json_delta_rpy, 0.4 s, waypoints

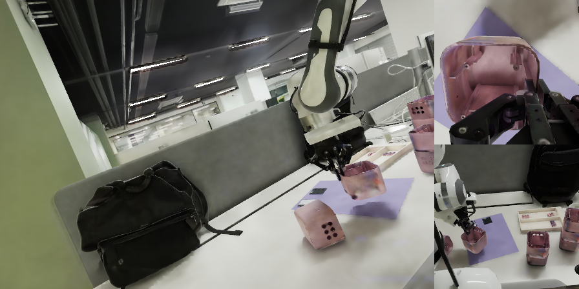R 441 93 122, -5 -4 -100, 54 84 -6, 4. Camera -83 600 399, 95 -30 -7, -31 -88 -36

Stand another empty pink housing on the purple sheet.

{"arm": {"position": {"x": -3.6, "y": -9.0, "z": -34.6}, "rotation": {"roll": 0.1, "pitch": -1.3, "yaw": -2.5}, "grip": 0.00}}
